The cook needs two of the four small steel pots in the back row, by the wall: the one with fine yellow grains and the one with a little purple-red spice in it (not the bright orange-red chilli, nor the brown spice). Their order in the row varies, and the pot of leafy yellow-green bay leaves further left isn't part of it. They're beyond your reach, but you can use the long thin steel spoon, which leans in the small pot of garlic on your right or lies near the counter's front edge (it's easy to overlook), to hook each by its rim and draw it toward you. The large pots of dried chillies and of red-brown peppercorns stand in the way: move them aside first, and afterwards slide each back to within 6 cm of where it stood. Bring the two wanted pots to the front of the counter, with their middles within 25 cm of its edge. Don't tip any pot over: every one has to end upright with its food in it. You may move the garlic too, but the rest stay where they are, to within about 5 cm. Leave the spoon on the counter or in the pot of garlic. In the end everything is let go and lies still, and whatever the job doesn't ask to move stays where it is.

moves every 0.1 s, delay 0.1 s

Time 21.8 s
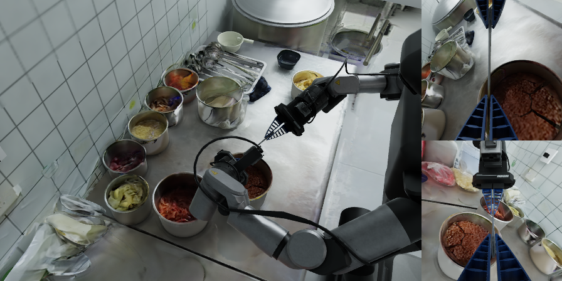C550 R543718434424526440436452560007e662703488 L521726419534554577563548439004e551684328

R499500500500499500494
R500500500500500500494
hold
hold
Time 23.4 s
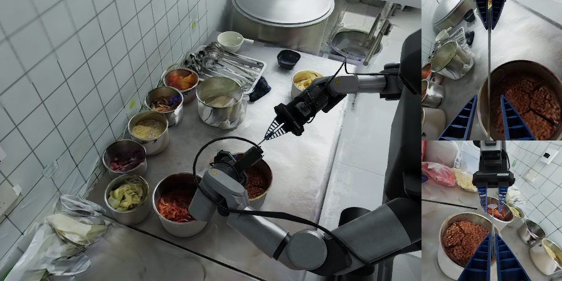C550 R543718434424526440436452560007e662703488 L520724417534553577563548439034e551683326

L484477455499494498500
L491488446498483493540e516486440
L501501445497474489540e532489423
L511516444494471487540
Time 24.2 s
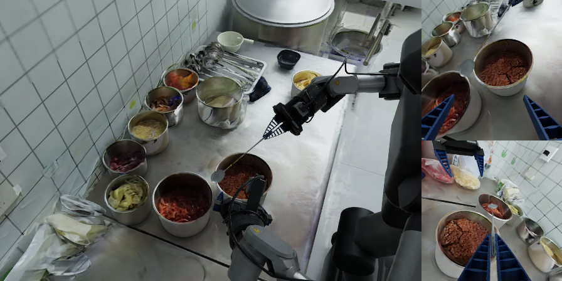C550 R542718436424528442437451560007e661703488 L519721382498555584595527484099e571670286

R475500516511505501494 L510513469497482492500
R475499516511505501494 L508509475497485493500e519478488
R475500516510506500494 L507510474497485492500
R473499516511506501494 L506508476498486494500
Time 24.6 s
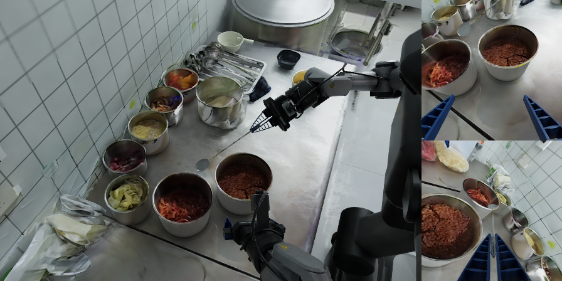C550 R531718444418536456443440557007e652702488 L522726367480560578598512516100e583657277

R471499517512506501494 L507509477498486494500
R471500518511506501494 L507509477497486494500
R471499518511507501494 L507508477497486494500
R460501526517510501494 L507508479498487494500
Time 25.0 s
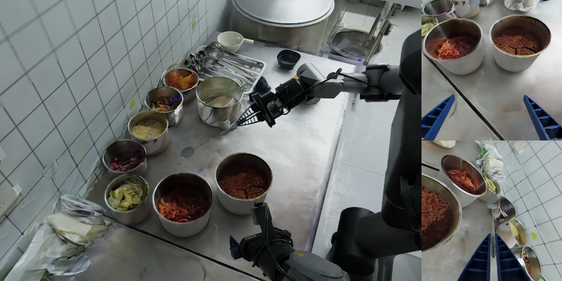C550 R521718451414540468449431552007e644703486 L524728359470563572594506534100e588649275

R449500533522512501494 L506508480498488494500
R447498533521512501494 L504505488498494497500
R449497531520512501494 L502503495
R462499522515509501494
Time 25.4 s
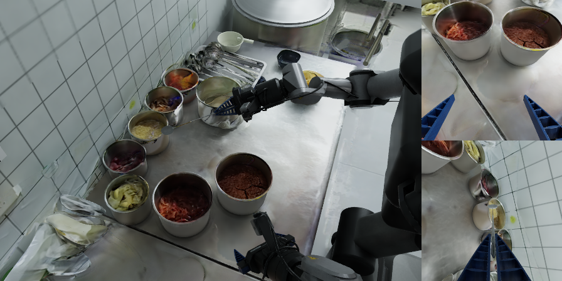C550 R502719465410544495458418538007e628703479 L526731352464567565588500548100e591643274

R474499513510505500494
R487499506505502500494
R495498501
hold
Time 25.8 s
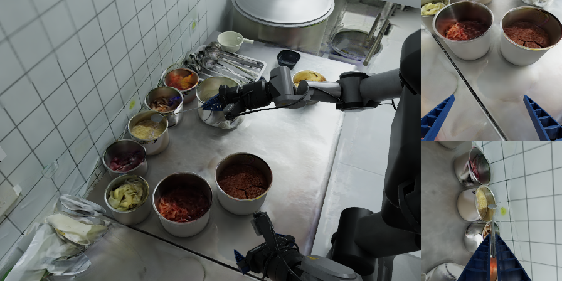C550 R491719472410543511461412528007e618701473 L526731352464567565588500548100e592643274

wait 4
R495505501500500497494
R490511503499499494494
R491515503499499495494
R493516503500500497494
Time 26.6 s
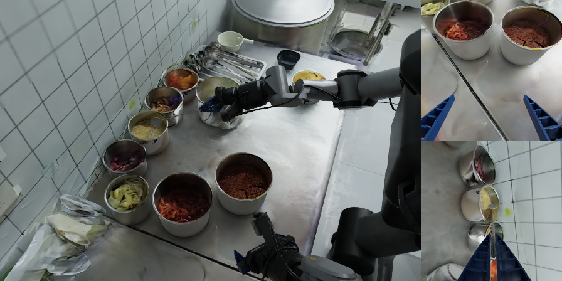C550 R488722473412547510457414528007e615699472 L526731352464567565588500548100e591643274

R497518500
R499516499
R506510498
R513506497
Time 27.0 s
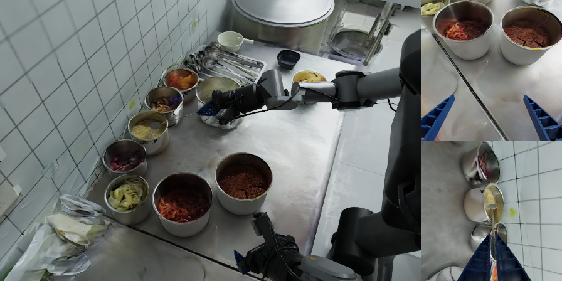C550 R487727473413549510456415528007e613698471 L526731352464567565588500548100e591643274

R517502497
R519502498
R525503498500499500494
R531504496e527510513
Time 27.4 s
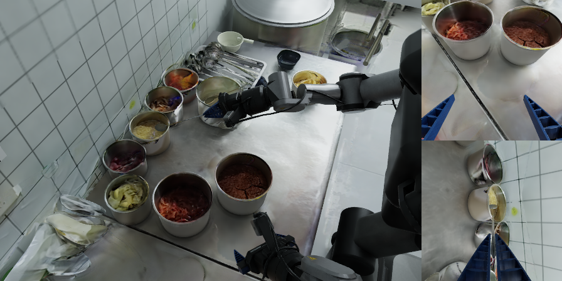C550 R493727471413548509456415527007e620702472 L526731352464567565588500548100e591643274

R538505497499498499494
R542508495500497498494
R544509496500497498494
R545508497500497498494
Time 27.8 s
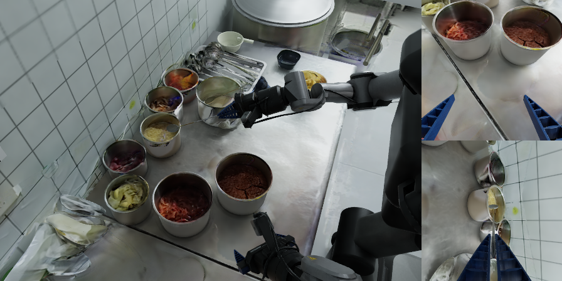C550 R507726468412547506456414525007e632706478 L526731352464567565588500548100e591643274

R545508499501497497494
R545509500501497497494e541505506
R545508501501496498494e544502506
R545509503501496498494
